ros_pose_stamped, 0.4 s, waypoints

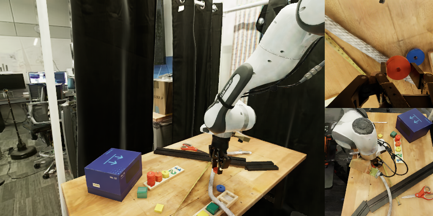R 487 -184 71, 3 2 -100, -88 47 -2, 36. Camera 143 480 537, 70 -67 -24, -70 -71 -2
pose: {position: {x: 0.4865, y: -0.1841, z: 0.0710}, orientation: {x: -0.514, y: 0.858, z: -0.001, w: 0.019}}
gripper: {position: 0.0363}

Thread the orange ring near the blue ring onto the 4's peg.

pose: {position: {x: 0.5916, y: -0.0911, z: 0.0910}, orientation: {x: -0.509, y: 0.861, z: 0.002, w: 0.000}}
gripper: {position: 0.0260}
